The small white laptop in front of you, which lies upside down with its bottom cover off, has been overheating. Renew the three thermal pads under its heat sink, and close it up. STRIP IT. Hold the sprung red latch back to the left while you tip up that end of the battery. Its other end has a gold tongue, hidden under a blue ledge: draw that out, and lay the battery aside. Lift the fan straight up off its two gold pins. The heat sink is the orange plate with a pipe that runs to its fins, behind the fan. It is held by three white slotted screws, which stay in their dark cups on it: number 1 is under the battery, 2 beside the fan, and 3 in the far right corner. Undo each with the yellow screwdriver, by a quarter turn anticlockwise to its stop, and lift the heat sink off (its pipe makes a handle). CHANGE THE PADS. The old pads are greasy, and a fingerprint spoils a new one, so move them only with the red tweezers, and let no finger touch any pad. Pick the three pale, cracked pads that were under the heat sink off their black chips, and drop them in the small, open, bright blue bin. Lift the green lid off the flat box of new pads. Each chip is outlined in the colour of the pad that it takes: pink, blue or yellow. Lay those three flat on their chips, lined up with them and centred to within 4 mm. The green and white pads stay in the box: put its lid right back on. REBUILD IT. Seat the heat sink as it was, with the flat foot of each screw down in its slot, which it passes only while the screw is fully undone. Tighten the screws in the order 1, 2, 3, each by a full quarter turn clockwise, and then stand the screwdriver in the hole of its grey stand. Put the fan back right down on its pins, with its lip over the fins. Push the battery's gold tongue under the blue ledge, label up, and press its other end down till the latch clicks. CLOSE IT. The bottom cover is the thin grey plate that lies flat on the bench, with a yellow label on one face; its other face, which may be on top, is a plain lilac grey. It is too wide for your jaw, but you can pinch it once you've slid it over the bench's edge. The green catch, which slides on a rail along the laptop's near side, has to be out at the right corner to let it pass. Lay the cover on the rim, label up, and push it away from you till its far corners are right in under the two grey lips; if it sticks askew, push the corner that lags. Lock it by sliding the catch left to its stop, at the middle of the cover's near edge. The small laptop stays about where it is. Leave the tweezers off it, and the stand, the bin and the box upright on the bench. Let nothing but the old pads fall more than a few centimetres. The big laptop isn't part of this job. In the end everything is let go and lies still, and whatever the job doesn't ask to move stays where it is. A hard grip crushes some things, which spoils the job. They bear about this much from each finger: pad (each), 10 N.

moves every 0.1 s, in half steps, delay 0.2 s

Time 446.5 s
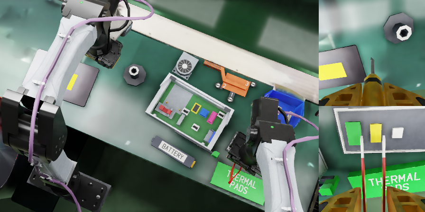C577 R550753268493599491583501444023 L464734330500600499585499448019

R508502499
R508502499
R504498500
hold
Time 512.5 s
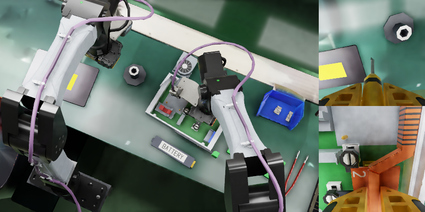C577 R527762303492600504551501586010 L464734330500600499585499448019

hold
hold
R499502498498498501515
R500502500498498501515
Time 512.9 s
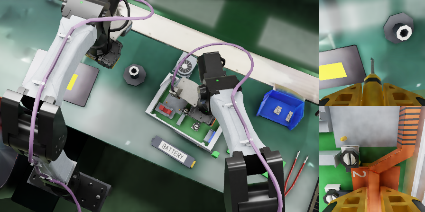C577 R527763303492600504551501586010 L464734330500600499585499448019

R500500500498500501510
R503500503
R503500503
R503500503
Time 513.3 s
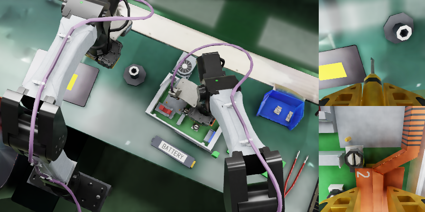C577 R527763303491600503551502586023 L464734330500600499585499448019

R501490504
R501480504
R501466504
R503454503
R501428504
R503404497
R515398479498512501517
R528400457496524500517
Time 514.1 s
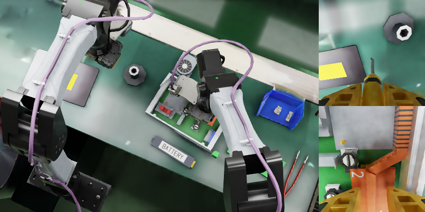C577 R527759305492600504551500586023 L464734330500600499585499448019

R555414425494550500509 L513500491500496500490
R571420406497570499500 L526498484500492500490
R586434385496588500500 L551498465500480500490
R591446379493598498500 L573496450500472500490
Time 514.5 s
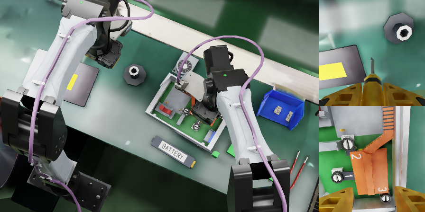C577 R533753300492600504565502576040 L465734330500600499586499449019

R590454384495600498500 L598492432499458498490
R586458385495600498500 L612486423501446497490
R580460390495596498500 L618484416501438497490
R574462397495592498500 L617484414501432497490
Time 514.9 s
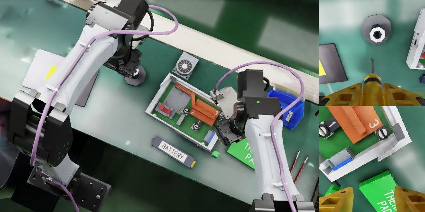C577 R549750284495600503593503537040 L480735322500600499591500458018

R563466403495584498500 L608482420500432496490
R558468405495576498500 L606480429500432496490
R547468411495568498500 L598484438499436496490
R543470417495562498500 L593492441496440500490
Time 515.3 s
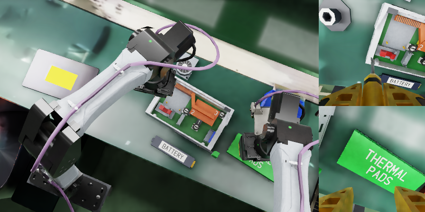C577 R562749272497600503600503493040 L499733308502600501598498481018

R533470425496554500500 L581502443493446503490
R528472429496548500500 L572504447493450503490
R519472437496540500500 L559508454494456502490
R512474442496534500500 L551516459494460502490
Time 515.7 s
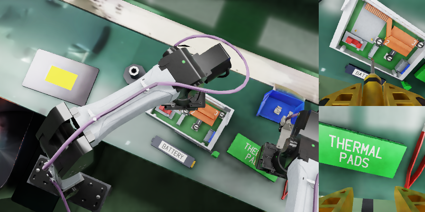C577 R571748264498600502593502464040 L515731299504600502600496504019

R504474449497526499500 L539528468494468502490
R499474453497520499500 L534538476494474502490
R494474462497512499500 L527546485496480501490
R490474468497508499500 L524554491497486499490
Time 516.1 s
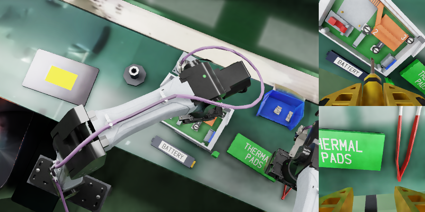C577 R574748260499600501588502452040 L520733294503600501599497517019

R487476471497506499500 L516558492497490499490
R485476472 L512560493497494499490
R485476473 L513550495
R485476473 L514542497
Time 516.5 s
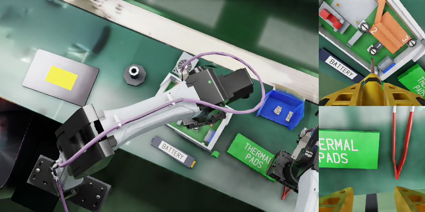C577 R575748259499600501586501450040 L522740293502600500597498523019

R486478475 L514532497
R490484480 L510526494
R493494488 L508522493
R496500495 L505520492
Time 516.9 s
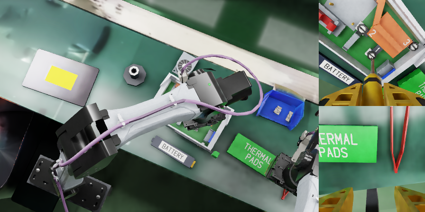C577 R574744256500600501586501448040 L523742293504600501597496523019

L503520492
L503520492
L503518492
L502510495
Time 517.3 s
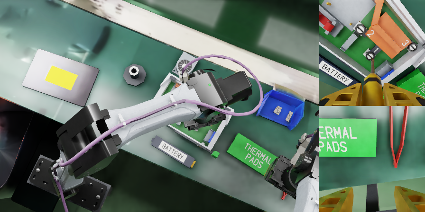C577 R573744255499600500585500448040 L523744293504600501597496524019

L501504497
hold
hold
hold
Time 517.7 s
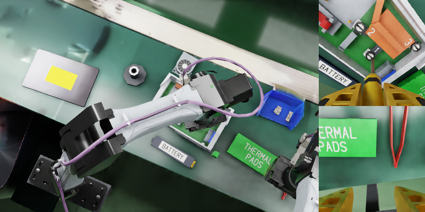C577 R573744255499600500585500448040 L524745292503600500597497524019

hold
L499498498
L500498496
hold
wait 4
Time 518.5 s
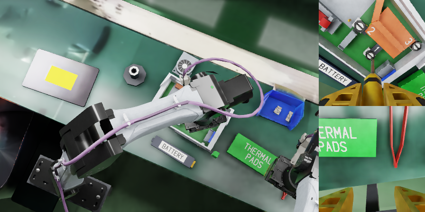C577 R573744255499600500585500448040 L524746292503600499597497524019

L497498503
L495498508
L495498508
L494498507
L495498504
L498496505
L500494506
L500494506
L500494504
L500494504
L500494504
L500494504
L501494504
L501494502
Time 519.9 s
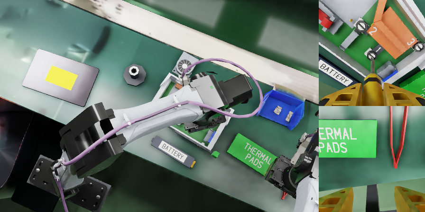C577 R573744255500600500585500448040 L523746292502600499597498524019

L503494501
L503494501
L501498502
L500502500501500502490
